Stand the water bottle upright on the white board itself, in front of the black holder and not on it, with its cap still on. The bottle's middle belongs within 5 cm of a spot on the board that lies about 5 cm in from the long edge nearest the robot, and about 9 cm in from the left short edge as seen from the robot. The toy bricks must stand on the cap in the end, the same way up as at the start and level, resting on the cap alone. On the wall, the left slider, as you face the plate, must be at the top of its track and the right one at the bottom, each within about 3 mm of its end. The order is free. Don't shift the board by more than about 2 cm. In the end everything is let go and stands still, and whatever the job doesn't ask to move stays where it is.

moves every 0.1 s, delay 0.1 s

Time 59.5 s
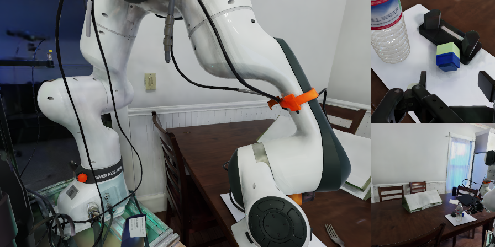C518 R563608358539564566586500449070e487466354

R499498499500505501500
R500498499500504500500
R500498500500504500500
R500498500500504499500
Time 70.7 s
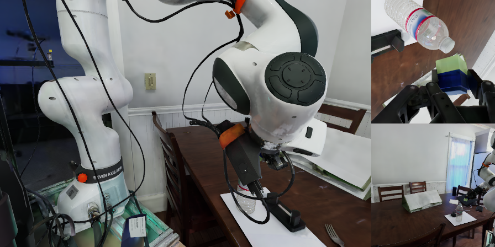C518 R552563375522564573454440566044e456445372

R491493508489468472490
R491494507489468473490
R492495506490468473490
R492495506490468473490
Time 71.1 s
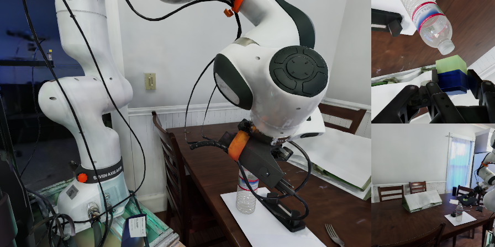C518 R551562377518566573423463552044e455445373

R493496505491469473490
R494496504492471476490
R495497504492474478490
R496497503494479483490
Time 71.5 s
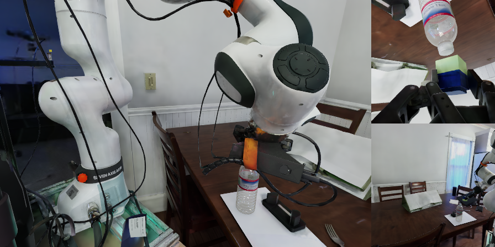C518 R550563378515567573406488530044e455445374

R497497502495483487490
R497496500496488492490
R498496499497492495490
R498495499497494497490
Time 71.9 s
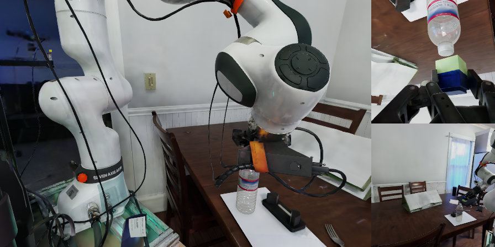C518 R549563379514567573402498521044e455445374

R498495499498495498490
R499495499498496498490
R499495499498496498490
R499495499498497499490
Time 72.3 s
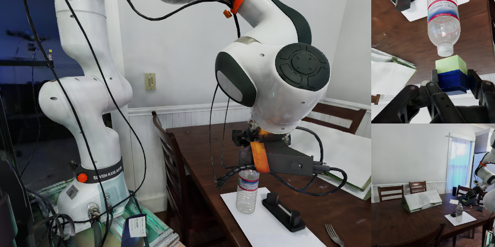C518 R549563379513568572402499519044e455445374

R500496500
R500497500
hold
hold
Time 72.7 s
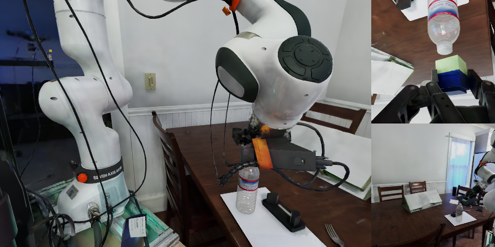C518 R549561379512569572401500516044e454445374

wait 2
R501502502
R502502504
R503503509
R504504513
R505505517
R507506518
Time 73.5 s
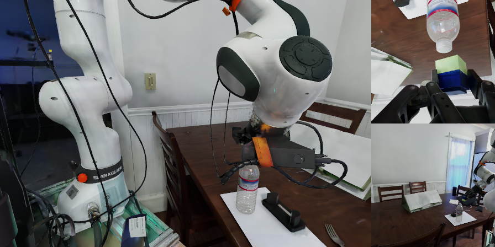C518 R549561382510569572401500514044e454445375

R508509517
R509512516500504499490
R508515513500504499490
R507518510501504500490
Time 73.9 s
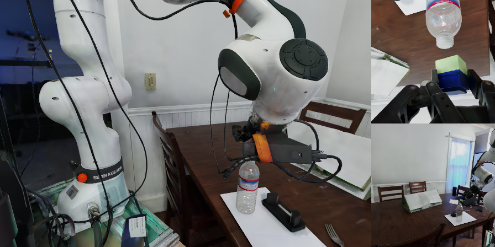C518 R550563387509569572401500513044e455445375

R507519507501504500490
R507518505501504499490
R507516503501504499490
R506514503500504498490
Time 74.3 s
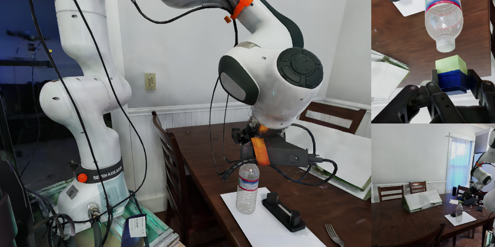C518 R550566388509569572401498514044e456445375

R506511502500503498490
R506509502500503498490
R506507501501503498490
R506507501501503498490
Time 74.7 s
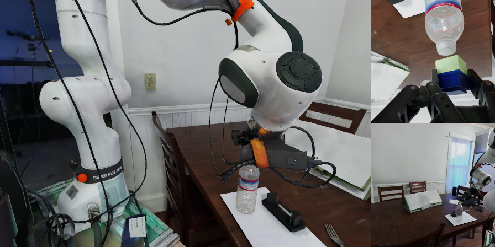C518 R550566388509569572401498514044e457445375

R506507501501503498490
R504507501
R502505501
R501503501
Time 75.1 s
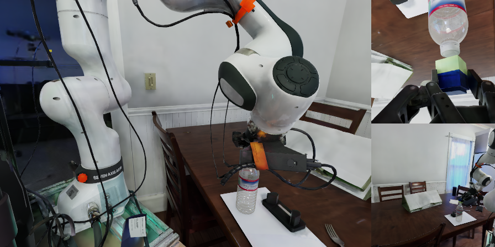C518 R551568388512568572401499517044e458446375

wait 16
R500500500
R499501500
R499503500
R499504499
R499505499
R499506499
R499507499
R499508499
R499508500
R499508500
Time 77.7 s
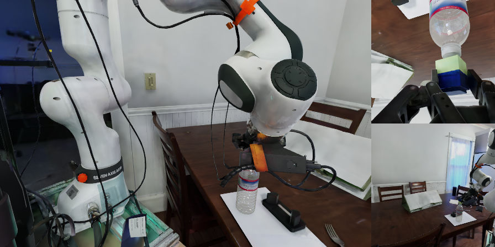C518 R551569388512568572401500517044e459446375

R499508500
R500507500
R500507500
R500507500
R500506500
R500505500
R501503500
hold
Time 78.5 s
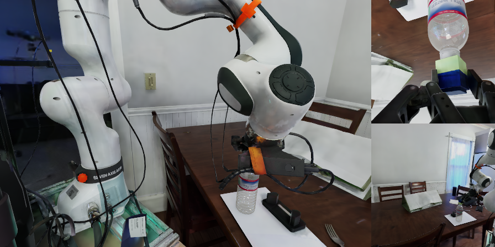C518 R551571388512568572401500517044e459446374

hold
hold
R501499499500500500514
hold
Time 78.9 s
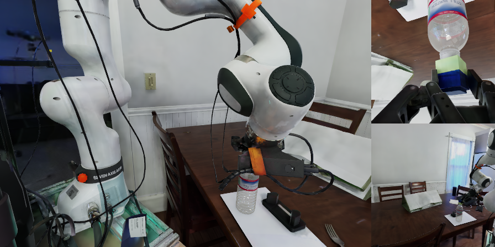C518 R551571388512568572401500517044e460446374

hold
R501499499500500500496
R501499499500500500489
R501499500500500500490
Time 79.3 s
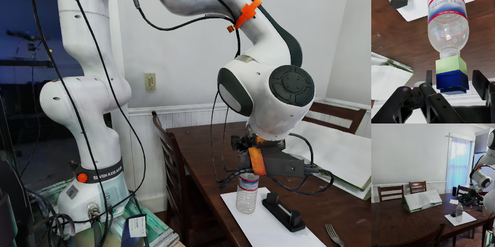C518 R551571388512568572401500517046e460446374

hold
hold
hold
hold
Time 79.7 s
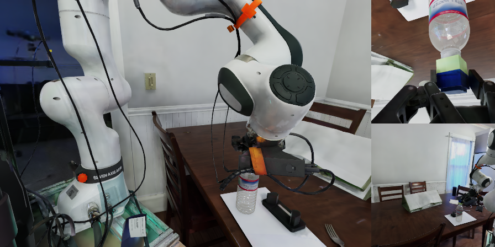C518 R551571388512568572401500517047e460446374

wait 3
R500500500500500500508
R500500500500500500508
R500500500500500500506
hold
hold
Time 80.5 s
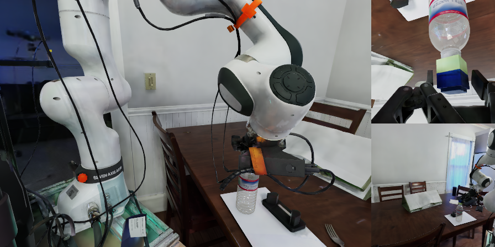C518 R551571388512568572401500517054e460446374

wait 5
R500500500500500500516
R500500500500500500516
R500500500500500500514
hold
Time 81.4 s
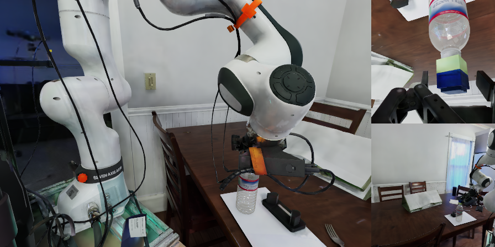C518 R551571388512568572401500517071e460446374

hold
hold
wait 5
R500500500500500500517
R500500500500500500517
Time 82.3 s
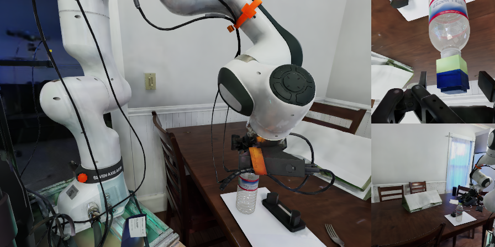C518 R551571388512568572401500517072e460446374

R500500500500500500515
R500500500500500500505
hold
hold
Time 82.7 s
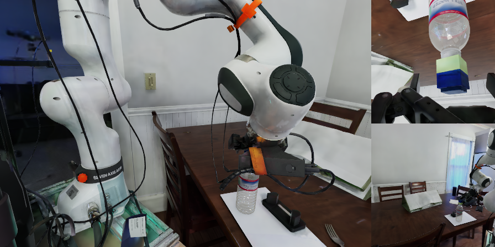C518 R551570388512568572401500517087e460446374

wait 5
R499498497
R499496495
R498490489
R496484483
R493477475
R489470470
R487465466
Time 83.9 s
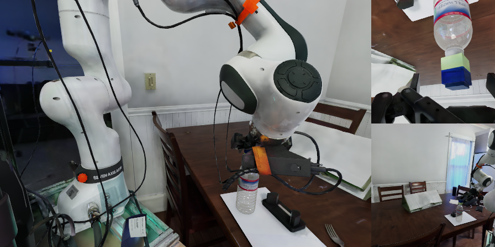C518 R553567383514568572402501517087e458446374

R486463466
R485463467
R485464469
R485470475
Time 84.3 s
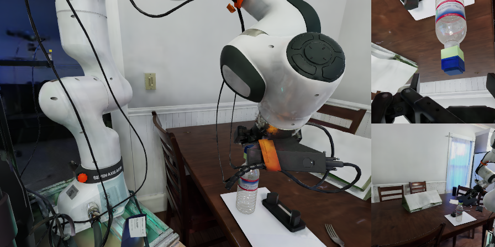C518 R551558374514568572402502517087e455445373

R486476480499499503500
R487484488499499503500
R488490493499499503500
R488494496499499503500
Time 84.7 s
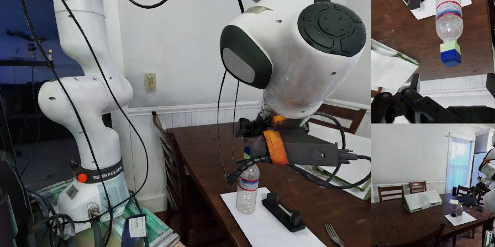C518 R551553369514568572402503517087e453445373

R488495497500499503500
R488495497500499503500
R491494497
R494495497
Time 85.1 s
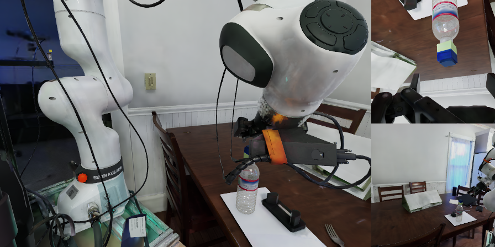C518 R549553369512568572401500516087e453444373

R497497499
hold
hold
R499502501
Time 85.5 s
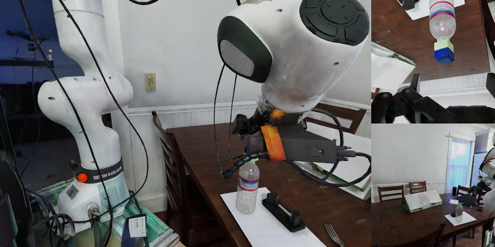C518 R548551368512568572401500516087e451444373

R500502501
R500502501
R500502501
R500502501
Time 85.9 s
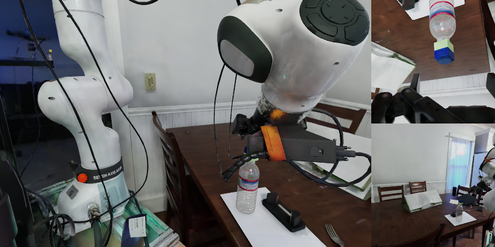C518 R548551368512568572401500516087e451444373

hold
hold
hold
hold
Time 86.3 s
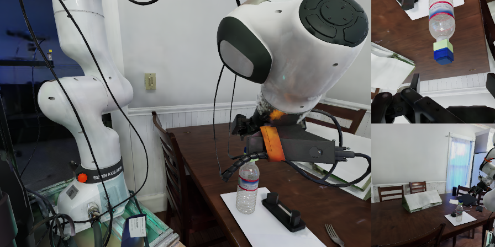C518 R548552368512568572401500516087e451444373

hold
hold
hold
hold
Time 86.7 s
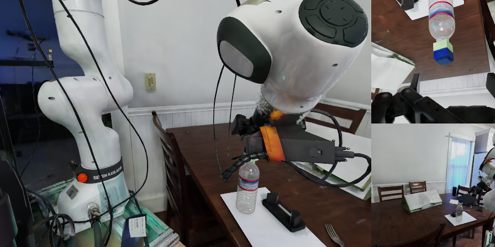C518 R548552368512568572401500516087e451444373

done
